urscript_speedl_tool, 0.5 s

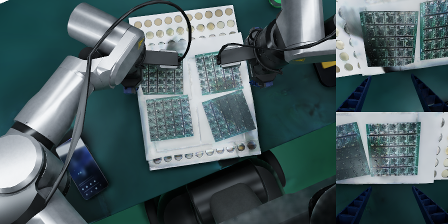R 206 809 191, -9 100 -1, -16 0 99, 79. L -89 812 178, 9 100 0, 3 0 -100, 80. Camera 877, -1 100 9, 100 1 0

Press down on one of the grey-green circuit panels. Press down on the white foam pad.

speedl(in_tool([0.001, 0.008, 0.015, 0.00, 0.00, 0.00]), a=5) # right
rq_move(52) # right
speedl(in_tool([-0.002, -0.002, 0.009, 0.00, 0.00, 0.00]), a=5) # left
rq_move(53) # left
